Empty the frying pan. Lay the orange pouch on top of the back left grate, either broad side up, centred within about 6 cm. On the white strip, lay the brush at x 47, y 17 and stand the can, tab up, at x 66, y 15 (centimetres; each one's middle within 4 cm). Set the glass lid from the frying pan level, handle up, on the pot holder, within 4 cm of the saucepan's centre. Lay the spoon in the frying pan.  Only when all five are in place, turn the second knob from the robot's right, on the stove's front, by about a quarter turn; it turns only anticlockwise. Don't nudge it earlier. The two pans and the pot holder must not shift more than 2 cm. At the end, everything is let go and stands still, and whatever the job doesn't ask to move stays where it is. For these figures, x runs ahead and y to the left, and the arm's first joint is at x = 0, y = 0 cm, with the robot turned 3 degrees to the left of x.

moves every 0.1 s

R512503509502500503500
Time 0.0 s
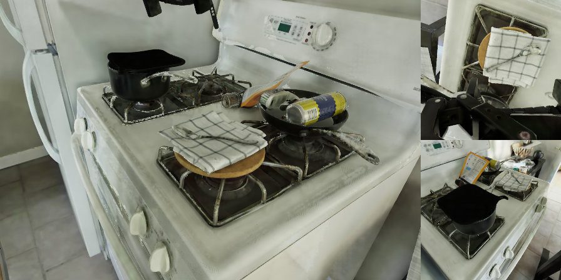C532 R491518348526596507425515564088e378459272

R523505518505500505500
R535507527507500507500
R531505523506499506500
R535505526506499507500
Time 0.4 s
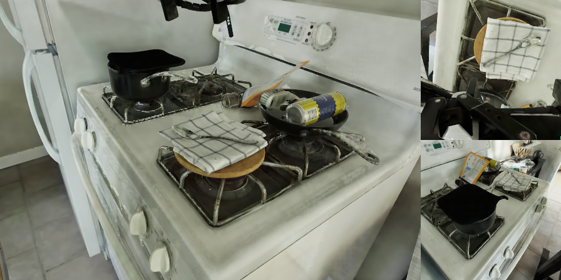C532 R498520352521597512425508566088e385457276

R537504529507499507500
R541503533509499508500
R533501526507499506500
R536502527507498506500
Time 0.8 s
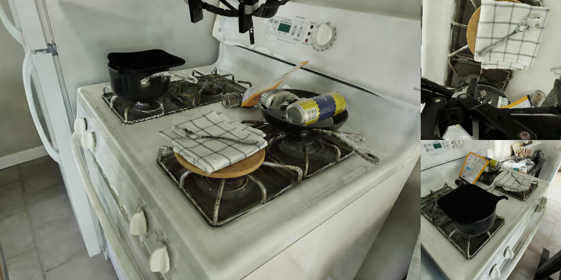C532 R506523359513597518425498566088e395456283

R537503529507498506500
R541503533508498507500
R533502525506499505500
R535503526506499506500
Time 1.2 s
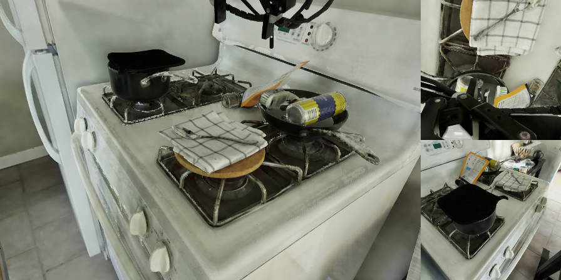C532 R515525366508596525425489566088e406456290

R536503528507499507500
R539502531508498508500
R531501523505498506500
R533502524505498507500
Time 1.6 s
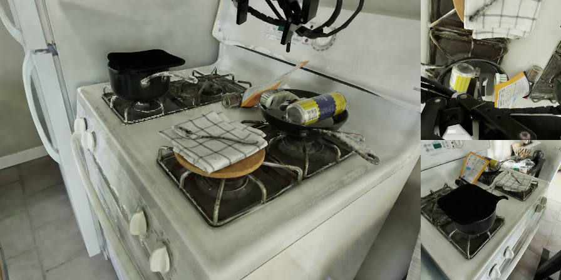C532 R524527373502595532427480565088e416458298

R534503526506498508500
R539502529507498509500
R532502521505498506500
R535503522505498506500
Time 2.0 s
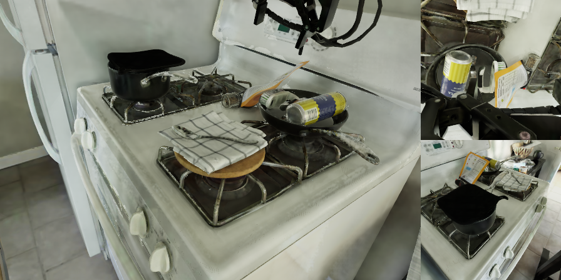C532 R533529380496592538428471563088e426462305

R536503525506498507500
R538502527507498508500
R533501521506498506500
R531502519505498505500
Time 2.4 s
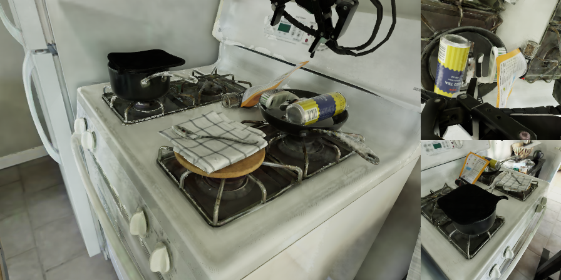C532 R541531387490590543431463562088e437469311

R527501518505498505500
R523499517505497505500
R521498515504498504500
R518498513504498503500
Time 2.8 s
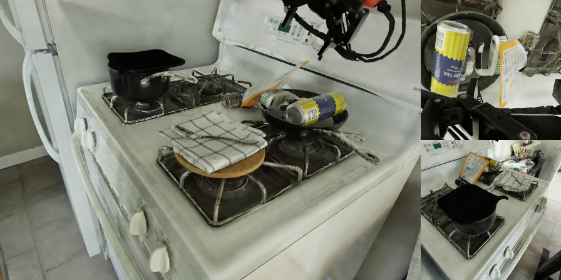C532 R547532391486587546432458560088e445476315

R515497511503498503500
R512497510503498503500
R512496509503499503500
R511496508503500503500
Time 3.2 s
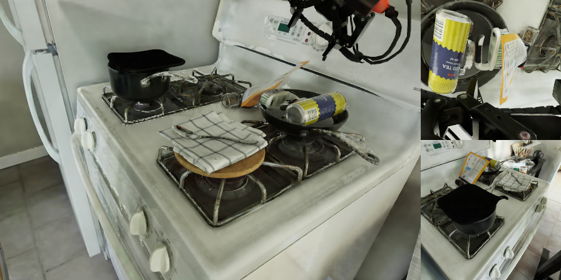C532 R550533393484586548432455558088e450480316

R511497508503500503500
R508496506502500503500
R505496504
R503495503
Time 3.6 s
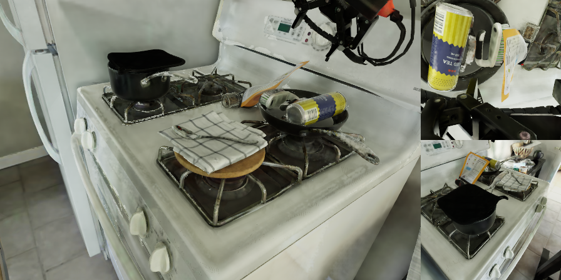C532 R552533394483586549432454557088e453483317

R501495502
R501494502
R500495502
R501496501
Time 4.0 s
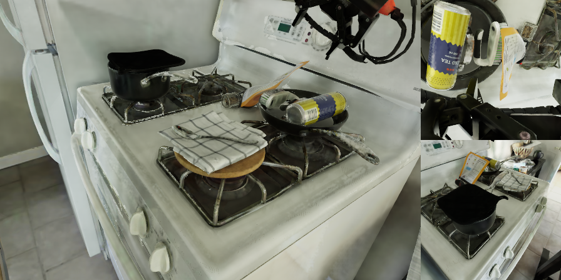C532 R552532395482585549432453557088e453484317

R501498500
hold
hold
hold
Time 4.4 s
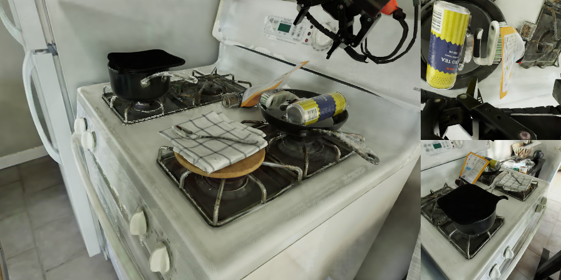C532 R553532395482585550433452557088e454485317

hold
hold
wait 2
R500512507506499503484
R500524514513498507484
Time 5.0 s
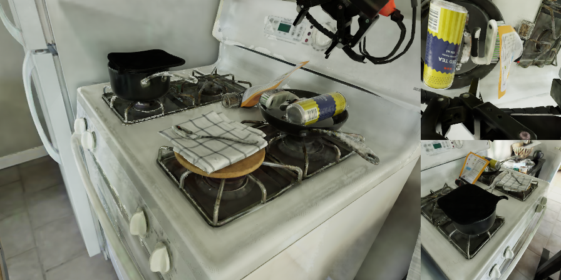C532 R552532396480583552434449555079e455486317

R501536518518496510472
R503544518520495511481
R503545518519496510470
R501539519517496508478
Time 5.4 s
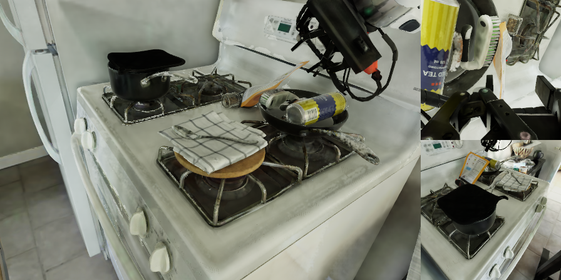C532 R552545402469568566440432542050e461493315

R499528518513497505487
R497519518508497502500
R497512517505498499500
R497508516503499498500
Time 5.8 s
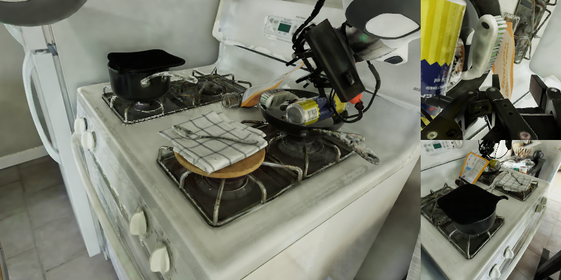C532 R551551406463560571444425535042e464498315

R498508514502499497500
R500509512501500497500
R500511511501500497500
R500512511501501497500
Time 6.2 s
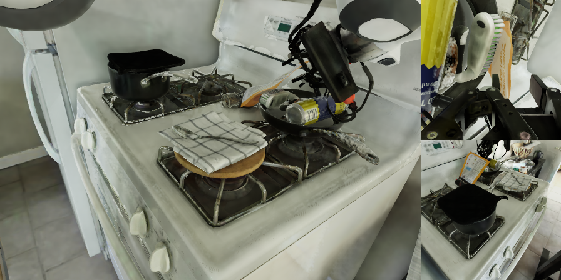C532 R549552409462559571444424533042e464499316

R500512511500501497500
R500512510500501497500
R500510507500500497500
R501508505500500497500
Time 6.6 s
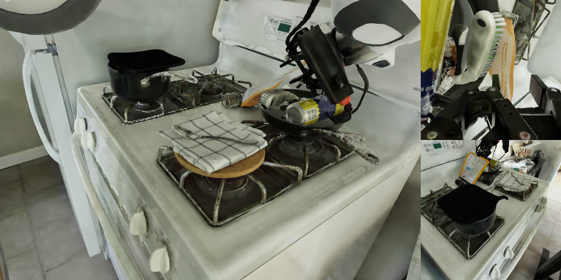C532 R549554411462559571444424533042e464500317

R502507503500501497500
R502506503500501496500
R502506503500501496500
R501506503500500497500
R500505502
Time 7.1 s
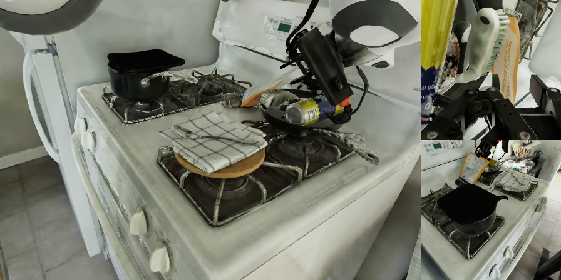C532 R549555412464559572443425533042e464500317

R499503501
R500502499
hold
R499499498
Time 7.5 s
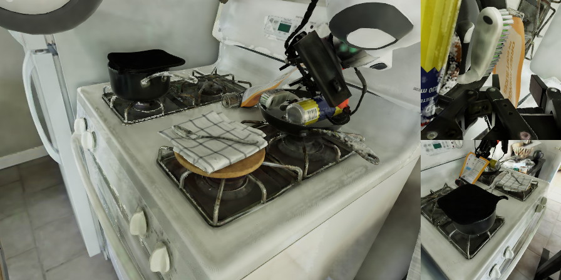C532 R549556412464560572442426533042e464500318

R499499498
R499498498
R499498498
R499499499
hold
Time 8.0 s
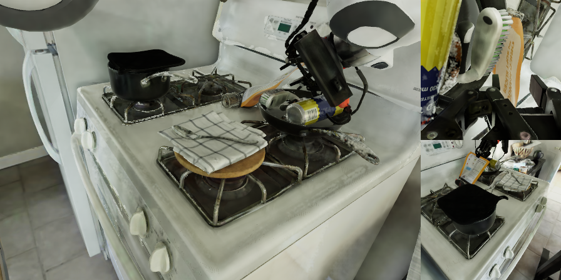C532 R550555412464560572442426533042e464499318

hold
hold
hold
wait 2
R500500500500500500460
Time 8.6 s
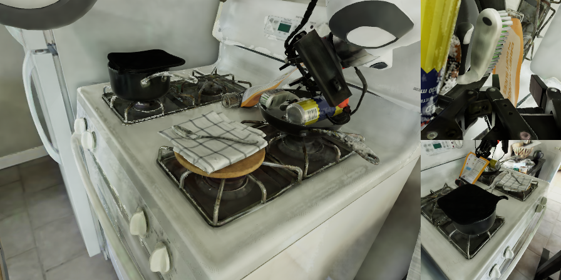C532 R549555412464560572442426533040e464499318

R500500500500500500460
R500500500500500500462
R500500500500500500472
R500500500500500500481
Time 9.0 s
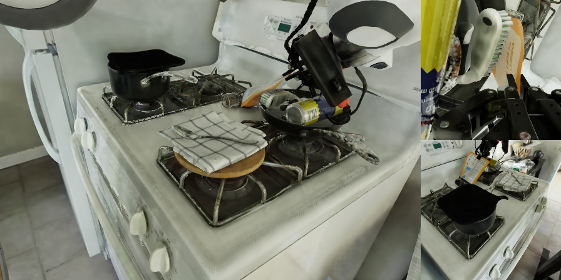C532 R549555412464560572442426533006e464499318

R500500500500500500491
hold
hold
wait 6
R498482502
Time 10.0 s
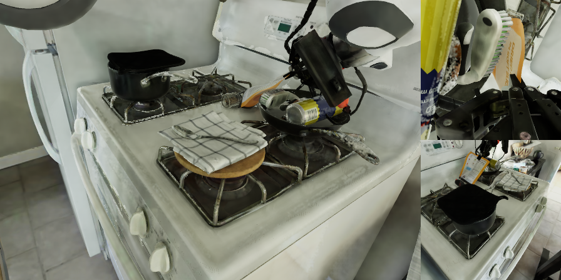C532 R549555412464560572442426533001e463498318

R495464505
R492448507
R490439508
R491454506
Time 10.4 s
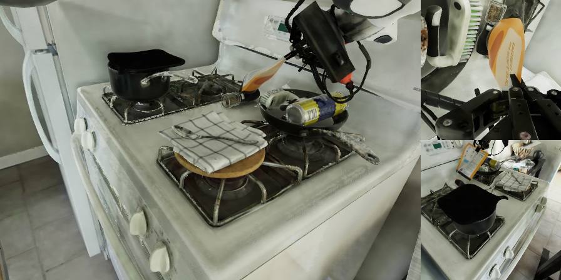C532 R548542414466560572440427532001e461495317

R494474502
R497493500
R499503499498500503499
R499504499498500503499
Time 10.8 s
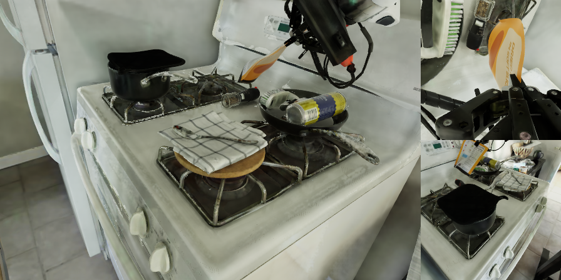C532 R547537415466560573440426532001e460493317

R499504499
R500503499
hold
hold
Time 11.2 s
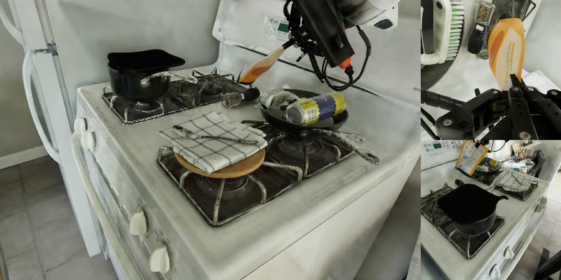C532 R546538414465560572442426534001e461494317

R502498500
R501498500
hold
hold
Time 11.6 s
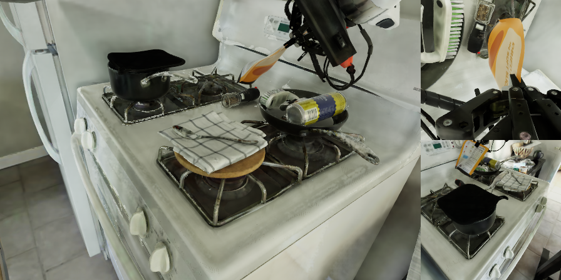C532 R547538414464560572442426534001e461494317

hold
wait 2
R491495511
R483489522
R476484531
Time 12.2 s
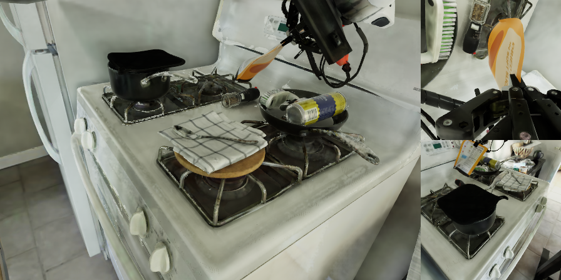C532 R544537417463559572443425532001e461494318

R471488537501502503499
R470493539501503506499
R471500537502504508499
R473508536503506510499
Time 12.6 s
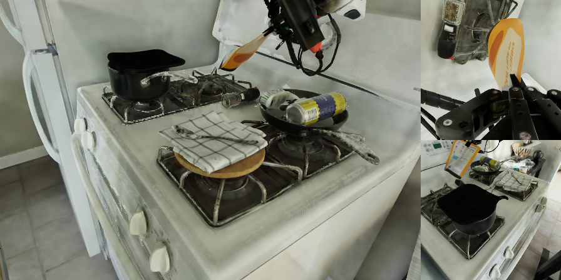C532 R535535429459557572447422532001e458494322

R473513536504507512499
R473515536505507514499
R480511526504506511499
R481512527504506511499
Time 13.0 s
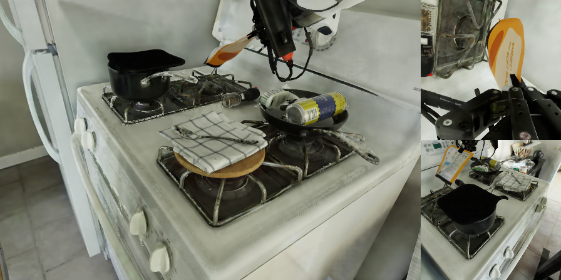C532 R528539438455549574458415531001e457494324

R480513529504507512499
R477515535504507514498
R482513528503506510499
R482517529503506510499
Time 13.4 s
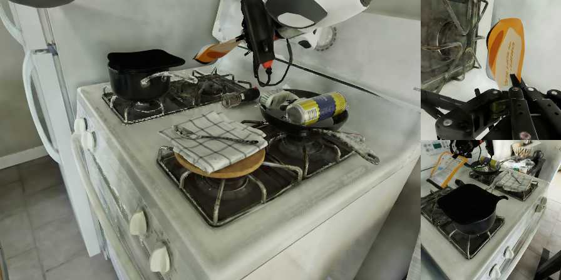C532 R521543447452542577469410530001e457495326

R482519530503506511499
R483519528503507511499
R486529524502506508499
R490536520502505505499
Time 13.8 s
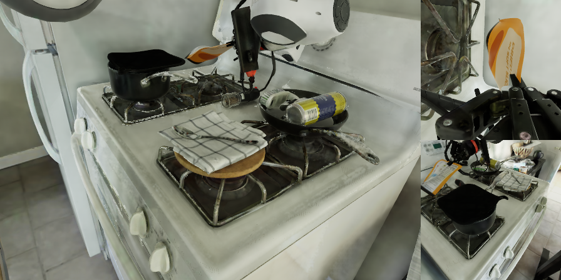C532 R516549454450536579478407529001e457498329

R494534514501504503499
R497529510502504501498
R500520506499504498524
R502513503497504495524
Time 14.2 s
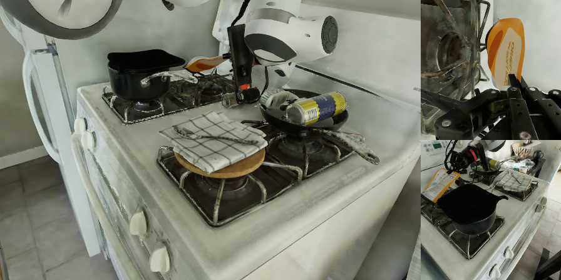C532 R514557456450535579481406529004e458501330

R502515501492503492520
R502521499487502488511
R501525497484502487513
R501522498484502488511
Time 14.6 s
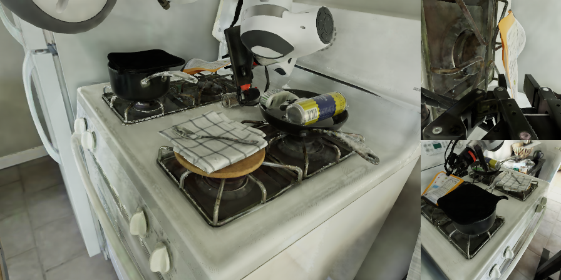C532 R515561456453544576474410536028e457501332

R502519497485503489508
R503513496489503492500
R504511495491503493500
R504511494491502493500
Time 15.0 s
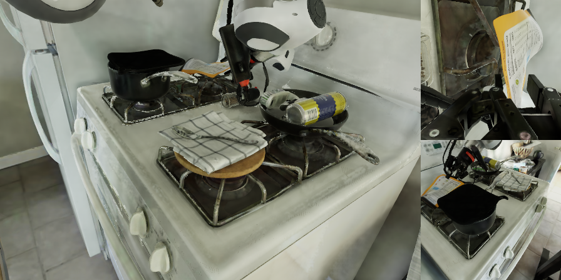C532 R515566456457556570468417546036e454500335

R504513494491502493500
R504513495491502492500
R503512497491503492500
R502508497493503494500
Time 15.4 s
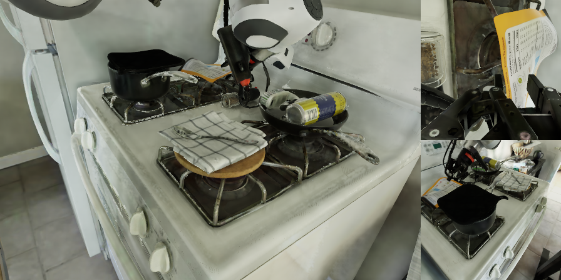C532 R515569456460563566464422552036e453500336

R502505497495503495500
R502502496497502497500
R503502495497502497500
R503502495497502497500
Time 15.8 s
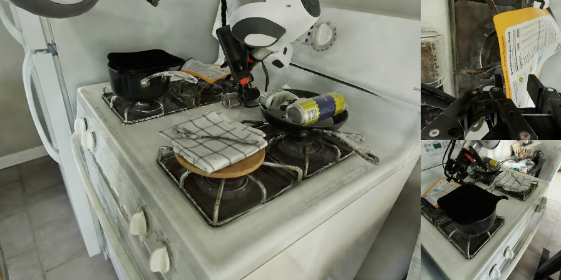C532 R515570456461565565463424553036e452499337

R502502496498502497500
R501501497498502498500
R498501497
R497502497
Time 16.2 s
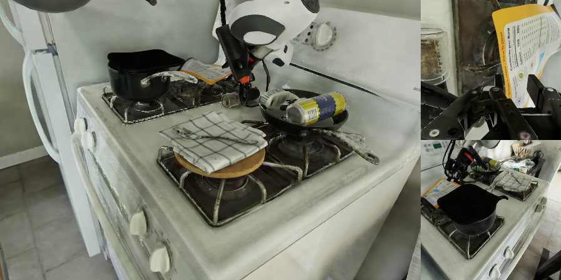C532 R516570456463566565462425555036e451498337

R498501497
R499501498
hold
hold
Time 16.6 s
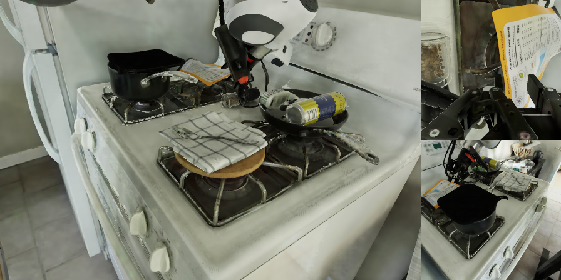C532 R516570455463567565462426556036e451497337

hold
hold
R506496492
R512491484
R518477474496499497500
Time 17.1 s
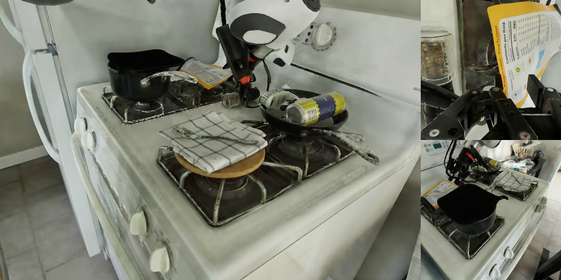C532 R518569453465568565462427556036e451496336

R520465466493499495500
R518457461488498492500
R517455461485497491500
R516462461483496489500
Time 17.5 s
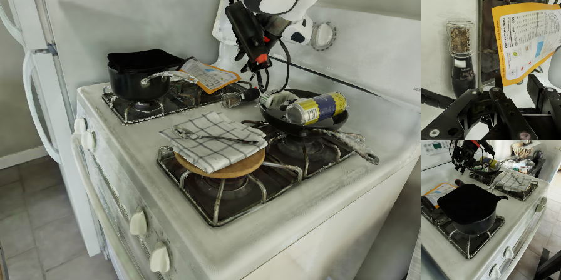C532 R525558441472578556455438564036e449491332

R516472462483495488500
R510486475487496492500
R511492475487496491500
R514495472485495489500
